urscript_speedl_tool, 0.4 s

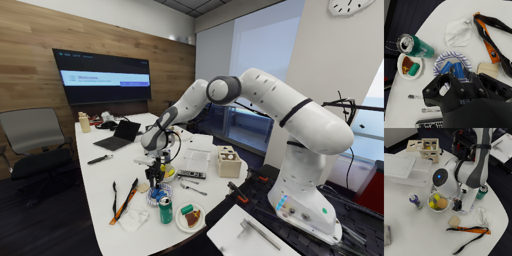R -202 573 596, 3 92 -38, -86 22 46, 42. Camera 650, 1 34 94, 100 -2 0

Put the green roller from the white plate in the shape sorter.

speedl(in_tool([0.000, -0.002, -0.008, 0.00, 0.00, 0.00]), a=5)
rq_move(132)
